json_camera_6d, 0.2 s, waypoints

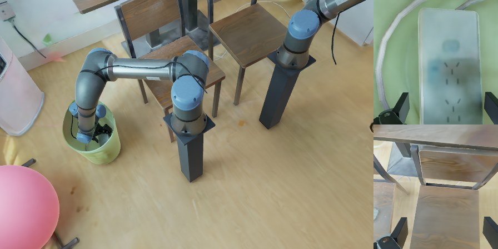R 315 -808 1312, -24 15 96, 80 -53 28, 88. L -502 91 1911, 33 60 73, -93 34 13, 88. Camera 1289, -4 -51 -86
{"right": {"position": [0.315, -0.808, 1.312], "rotation": [-0.547, -0.837, -0.007, 0.802, -0.527, 0.279], "gripper": 0.088}, "left": {"position": [-0.502, 0.091, 1.911], "rotation": [0.170, 0.720, -0.673, -0.930, 0.344, 0.132], "gripper": 0.088}}

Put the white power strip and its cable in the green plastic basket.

{"right": {"position": [0.315, -0.808, 1.312], "rotation": [-0.547, -0.837, -0.007, 0.802, -0.527, 0.279], "gripper": 0.088}, "left": {"position": [-0.503, 0.088, 1.903], "rotation": [0.171, 0.719, -0.673, -0.930, 0.343, 0.131], "gripper": 0.088}}
